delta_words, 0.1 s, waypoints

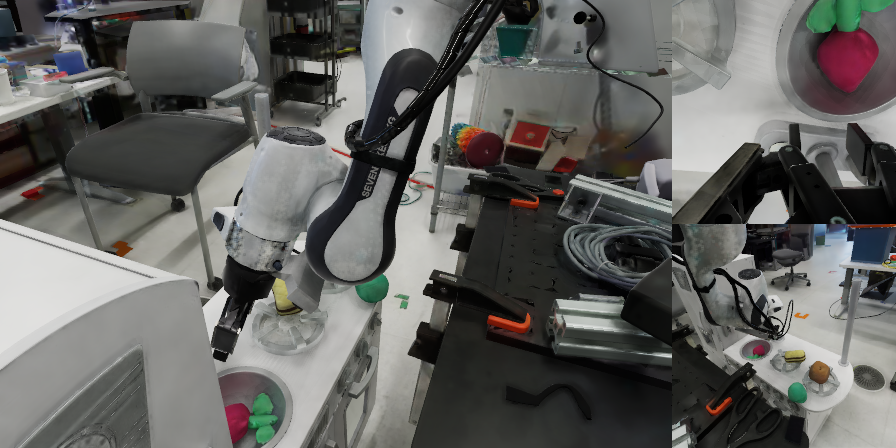R -167 518 475, -35 93 -11, -8 -15 -99, 38. Camera 598, 0 54 84, 100 0 0

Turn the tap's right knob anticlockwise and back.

R left 18 up 24 away 14 tipnear 2 cw 14 tipleft 1 open 1
